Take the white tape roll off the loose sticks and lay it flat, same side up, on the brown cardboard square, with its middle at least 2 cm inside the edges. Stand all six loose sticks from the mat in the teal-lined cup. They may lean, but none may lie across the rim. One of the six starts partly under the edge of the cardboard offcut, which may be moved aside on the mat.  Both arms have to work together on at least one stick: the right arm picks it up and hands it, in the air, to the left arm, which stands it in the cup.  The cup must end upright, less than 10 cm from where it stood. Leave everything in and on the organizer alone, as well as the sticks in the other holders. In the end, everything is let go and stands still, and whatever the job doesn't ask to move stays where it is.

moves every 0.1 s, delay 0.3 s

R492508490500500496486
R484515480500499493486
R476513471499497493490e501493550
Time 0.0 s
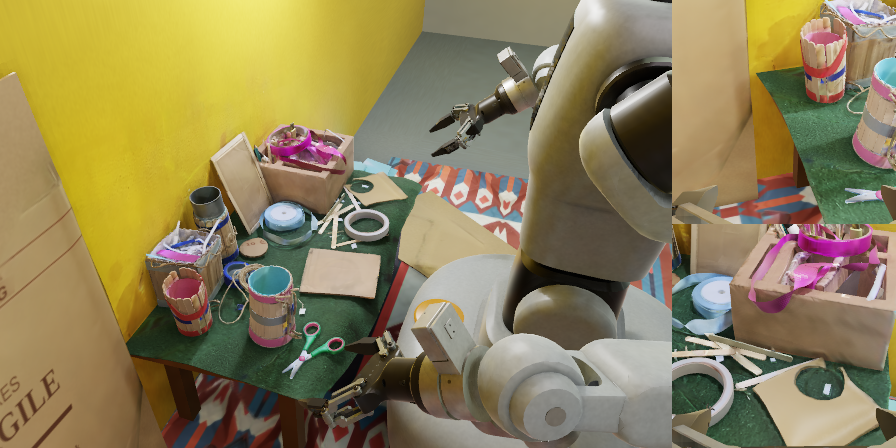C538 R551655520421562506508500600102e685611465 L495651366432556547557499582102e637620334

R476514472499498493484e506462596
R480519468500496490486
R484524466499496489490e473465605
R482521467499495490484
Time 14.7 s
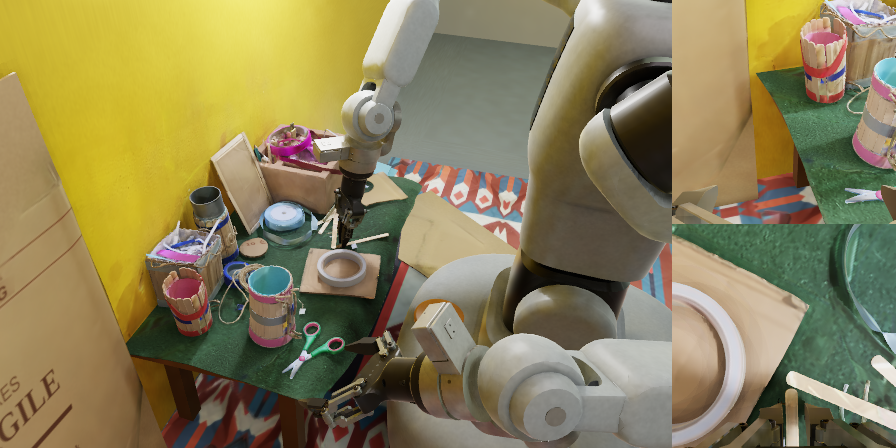C538 R505693479487599495466500594013e552547525 L495651366432556547557499582102e637620334

R501500501500500500494
R501500500500501500494
R500500500500500500494
R498486499
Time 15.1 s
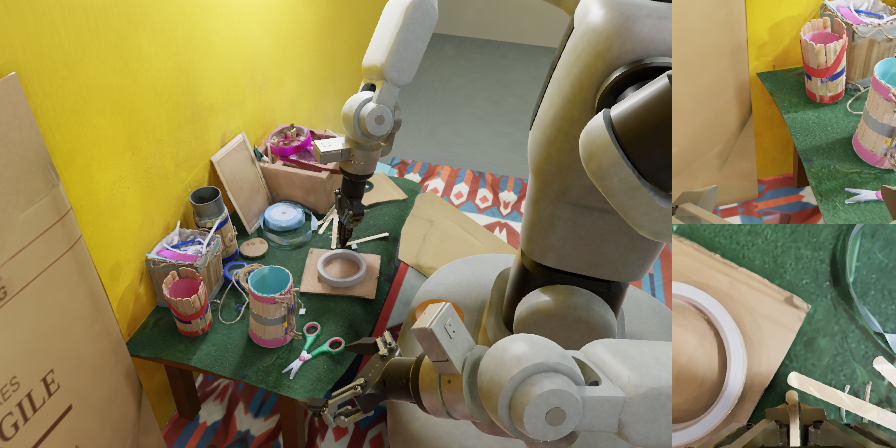C538 R505693479486599495465500594007e550546524 L495651366432556547557499582102e637620334

R496471498
R494476498
R495490499
hold
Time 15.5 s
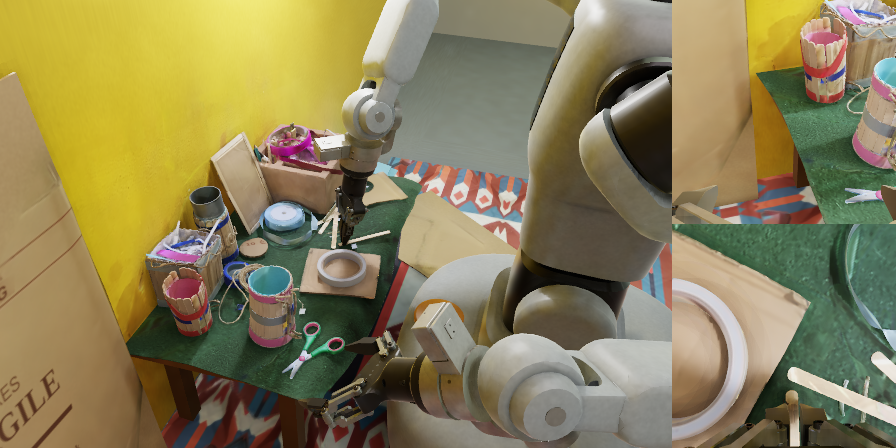C538 R506689479488599495465500594007e551544524 L495651366432556547557499582102e637620334

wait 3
R491487485496496506494
R482474470491492511494
R479467461489490513494
R478466462489490513494
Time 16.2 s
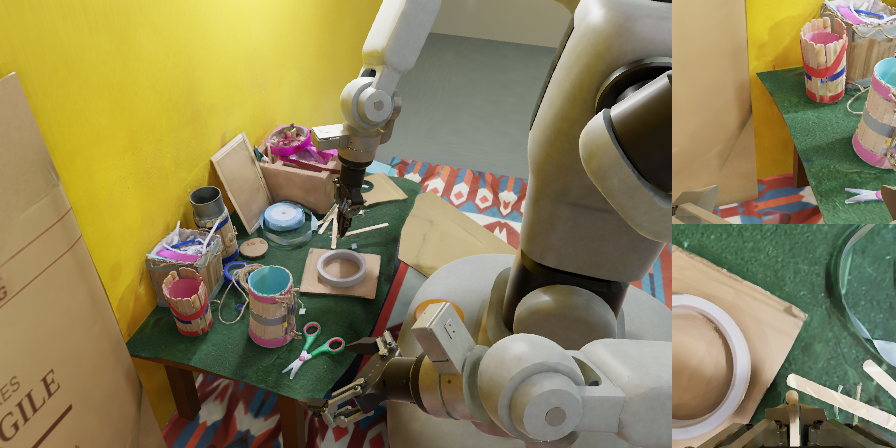C538 R503685477484598493463501593007e553540525 L495651366432556547557499582102e637620334

R480467461489490513494
R479467463490490513494e514505513
R480468462490490513494e512509513
R480468461489490513494
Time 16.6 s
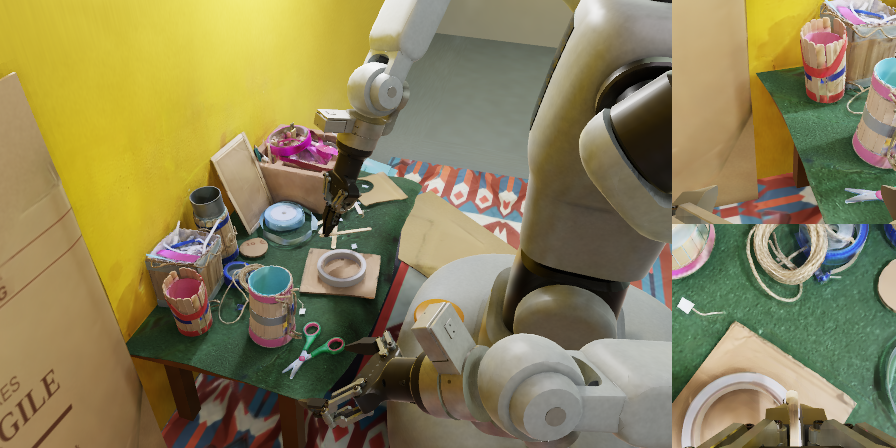C538 R494671461468591474450506586007e558538529 L495651366432556547557499582102e637620334

R482469461489490513494
R480469463489490513494
R481470463490490513494e502517506
R478469464490490513494e500520506
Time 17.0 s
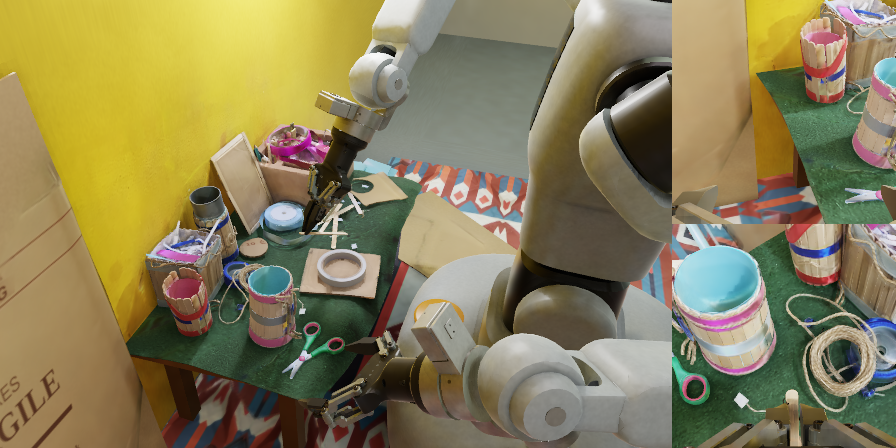C538 R485658446456578456436507577007e562540532 L495651366432556547557499582102e637620334

R479469462489490512494
R478469464489491513494
R480473465489492513494
R481477467488493513494
